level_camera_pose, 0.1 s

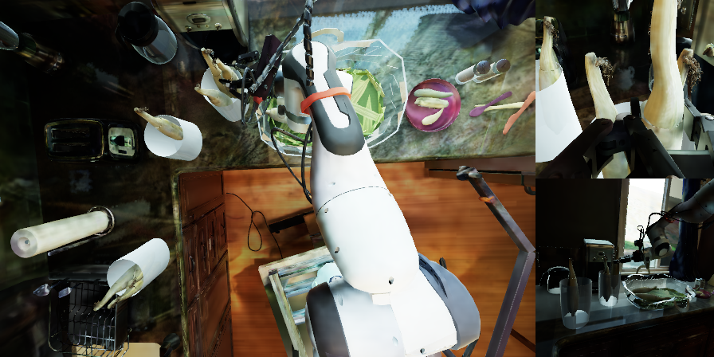R -163 628 253, -92 28 26, 27 2 96, 38. Camera 1066, -7 100 -6, 100 7 0
R459657313408528526527502596038

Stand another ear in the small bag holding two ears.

R459662312406526524526503597000
